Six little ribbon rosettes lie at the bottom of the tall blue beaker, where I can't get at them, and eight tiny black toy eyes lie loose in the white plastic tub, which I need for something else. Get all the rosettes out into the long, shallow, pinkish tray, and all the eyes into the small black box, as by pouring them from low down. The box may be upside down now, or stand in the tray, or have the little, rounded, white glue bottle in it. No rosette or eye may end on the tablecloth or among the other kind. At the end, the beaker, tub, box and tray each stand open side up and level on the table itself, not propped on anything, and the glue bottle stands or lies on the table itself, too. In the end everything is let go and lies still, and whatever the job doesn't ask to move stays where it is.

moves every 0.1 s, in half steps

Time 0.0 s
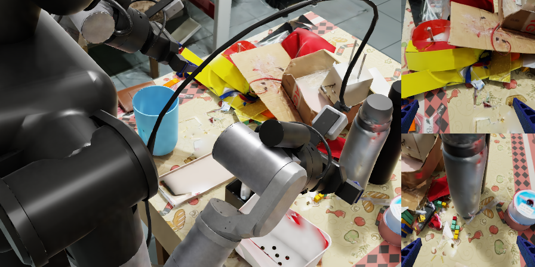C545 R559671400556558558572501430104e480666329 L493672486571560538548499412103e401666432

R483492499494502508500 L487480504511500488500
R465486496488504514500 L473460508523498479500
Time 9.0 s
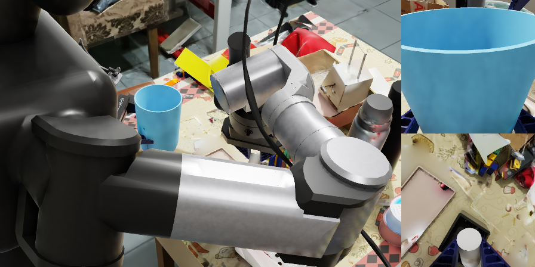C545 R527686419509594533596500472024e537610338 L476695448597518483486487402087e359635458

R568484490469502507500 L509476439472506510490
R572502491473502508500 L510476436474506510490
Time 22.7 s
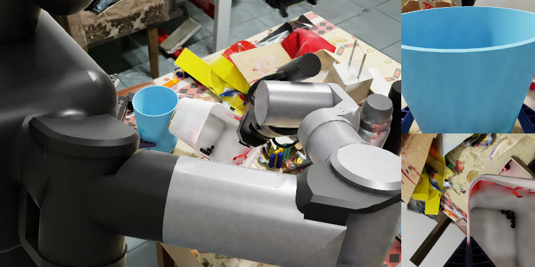C545 R519674434485576564460555426003e538602325 L475701456598514486486500401103e361641453

R501498502
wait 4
R510500491511500509498 L482498503
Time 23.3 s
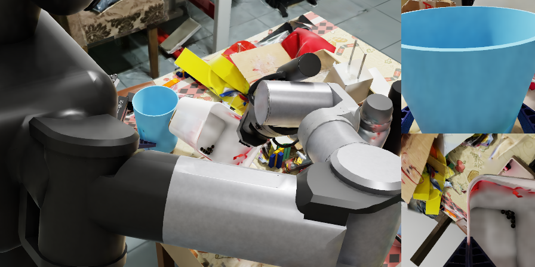C545 R519673434484574566460556427003e538603323 L475701456598514486486500401103e360641453

R519500480523500520498 L464496506
R531510472524504524498 L459494508
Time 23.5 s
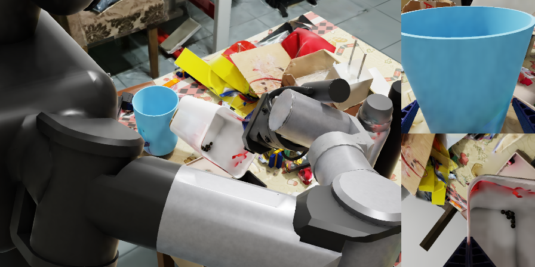C545 R521673432478566572456559432003e536607318 L471701456598514486486500401103e358639453

R530510474524504524498 L461492508
R528510475524504524498 L466488506
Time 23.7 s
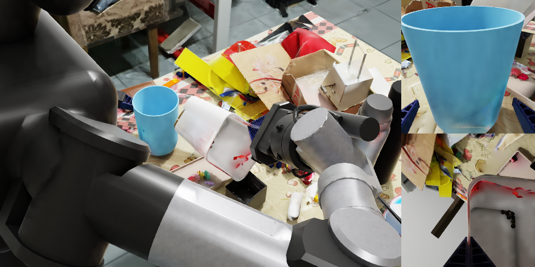C545 R523674429473557577451561438003e534615312 L467700457598514486486500401103e356637453

R526510476524504524498 L469486507
R523506479518504520498 L475482505
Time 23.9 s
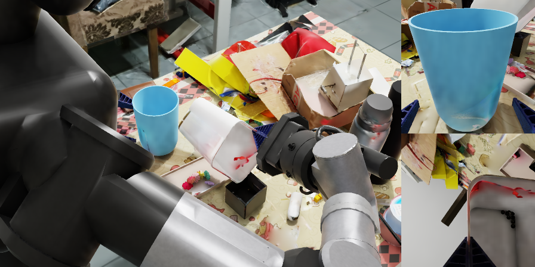C545 R525674427469550581447562442003e531621310 L464699457598514487486500401103e355635452

R522502483515504516498 L478482504
R517498487515502516498 L484478503
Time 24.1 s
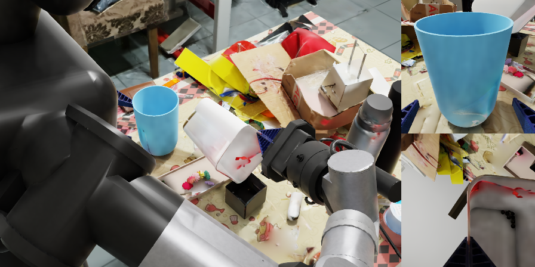C545 R527674425467541585442562447003e528627309 L461697458598514487486500401103e353633452

R514502485515502514498 L488476503
R514502485515502514498 L494476502
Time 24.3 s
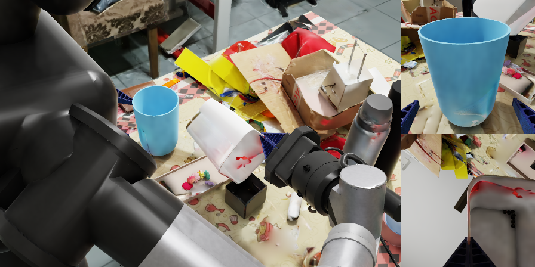C545 R529674424465535587439562451003e526630309 L460695458598514487486500401103e352631453

R514502485515502514498 L496480501
R517504487515502514498 L499482502
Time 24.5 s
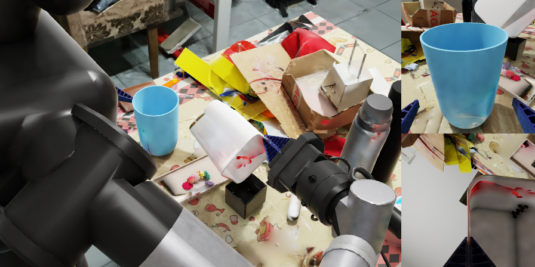C545 R530674422464528589436562454003e524634310 L460693458598514487486500401103e351629453

R515506487515500514498 L501484502
R510504491507500508498 L500490500
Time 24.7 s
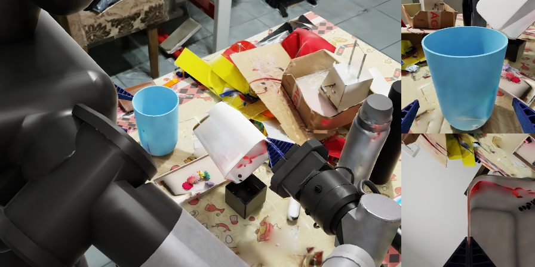C545 R531674421462523590434561457003e523636311 L460692458598514487486500401103e351628453

R510504493507502508498 L500494500
R508500491511500509498 L501494502
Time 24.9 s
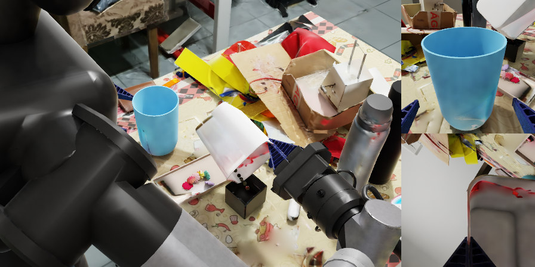C545 R532674420462520590432561458003e522638312 L459691458598514487486500401103e350628453

R508506491509502510498 L502494501
R510504493507502508498 L501494502
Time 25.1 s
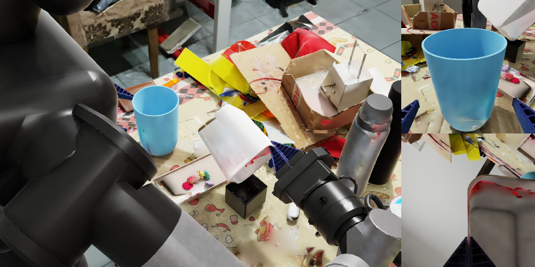C545 R533675419462514591430559461003e521640314 L460691458598514487486500401103e350628453

R508504491509500508498 L501494502
R508502493509500508498 L501494502
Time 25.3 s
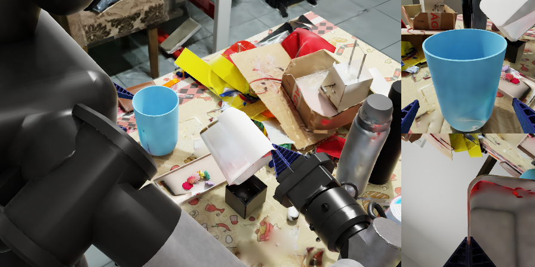C545 R533675418461510592428559463003e521641316 L459691458598514487486500401103e350627453

R508500498506500507498 L502496501
R504500501
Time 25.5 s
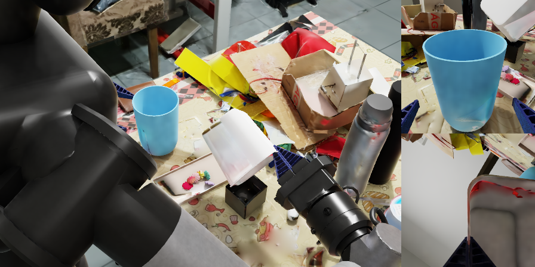C545 R534676417461508592427558464003e521642318 L459691458598514487486500401103e350627453

hold
hold
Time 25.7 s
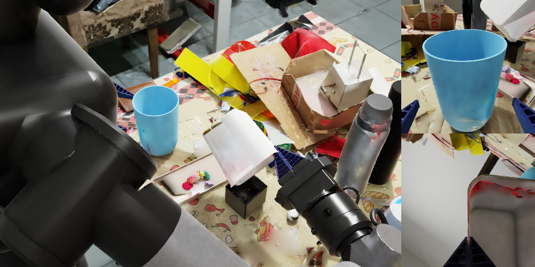C545 R534676418461508592427558464003e521642318 L460690458598514487486500401103e350627453

R501496502
R501496502
hold
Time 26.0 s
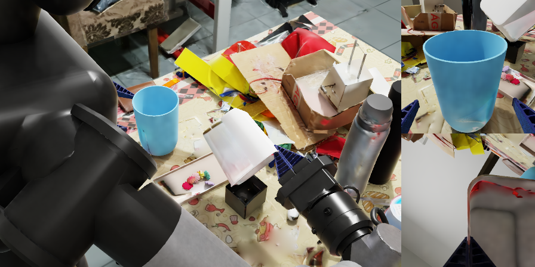C545 R534675418461508592427558464003e521642318 L460690458598514487486500401103e350627453

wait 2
R499472498488500489498
R499446496477500478498
